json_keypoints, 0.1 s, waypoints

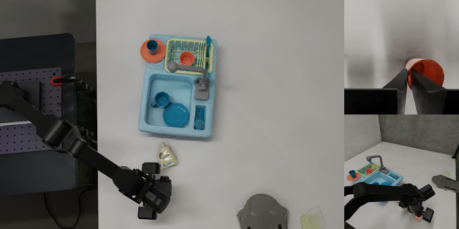R 453 -350 52, 24 -13 -96, -13 -99 10, 3. Camera 519 -348 1207, 1 24 -97, 100 -8 -1
{"arm": {"points": [423.6, -334.5, 167.1, 454.4, -339.2, 50.7, 451.4, -361.4, 52.9]}}

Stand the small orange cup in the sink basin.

{"arm": {"points": [423.4, -333.8, 167.6, 453.7, -341.3, 51.2, 450.8, -360.9, 53.5]}}
